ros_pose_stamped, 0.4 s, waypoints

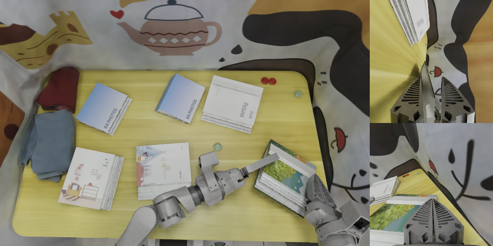R 355 -440 42, 78 -20 -60, -41 -88 -23, 0. L 405 -291 74, 42 -90 -11, 5 -10 99, 62. Camera 278 -47 780, 33 2 -94, 2 -100 -2
right_pose: {position: {x: 0.3547, y: -0.4395, z: 0.0421}, orientation: {x: -0.861, y: 0.242, z: -0.448, w: 0.011}}
right_gripper: {position: 0.0000}
left_pose: {position: {x: 0.4047, y: -0.2912, z: 0.0738}, orientation: {x: 0.727, y: 0.164, z: 0.145, w: 0.651}}
left_gripper: {position: 0.0625}

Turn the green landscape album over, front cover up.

right_pose: {position: {x: 0.3506, y: -0.4420, z: 0.0387}, orientation: {x: -0.865, y: 0.240, z: -0.440, w: 0.005}}
left_pose: {position: {x: 0.4079, y: -0.2759, z: 0.0585}, orientation: {x: 0.728, y: 0.163, z: 0.146, w: 0.650}}
left_gripper: {position: 0.0616}
